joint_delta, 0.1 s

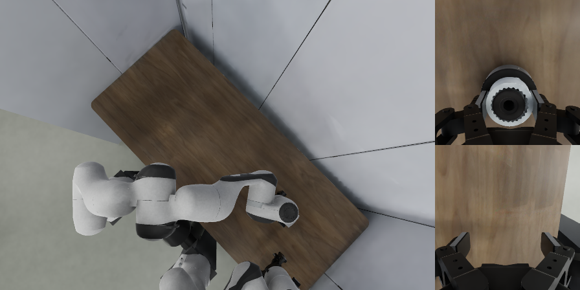R joints -12 -27 -24 -169 -17 142 23, 275 -419 142, 0 0 -100, -100 -4 0, 80. L joints -40 43 -9 -91 10 134 -9, 470 -265 49, 2 0 -100, -100 -1 -2, 47. Camera 384 -1 1290, 7 7 -99, 72 -70 0

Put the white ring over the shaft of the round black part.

R500500500500500500500499 L503503497504491494511460
